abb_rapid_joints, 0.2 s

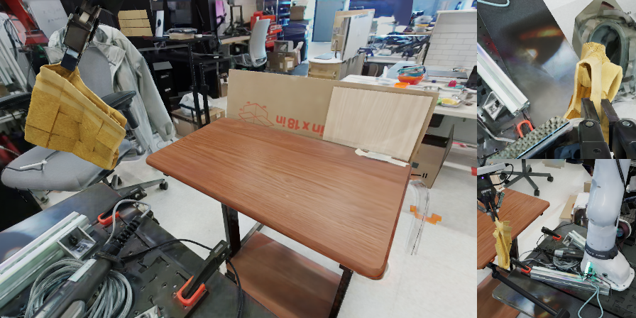R joints 17 -2 0 -126 24 93 34, 335 218 272, -59 26 -77, 41 91 0, 9. Camera 196 -318 332, 61 58 -54, 65 -75 -7
MoveAbsJ [17.2,-1.5,0.1,-125.8,24.1,92.7,34.0], vmax, fine, tool0;
g_MoveTo 8.7;

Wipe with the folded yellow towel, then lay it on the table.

MoveAbsJ [17.5,10.2,0.3,-110.9,16.1,85.7,25.5], vmax, fine, tool0;
g_MoveTo 0.0;
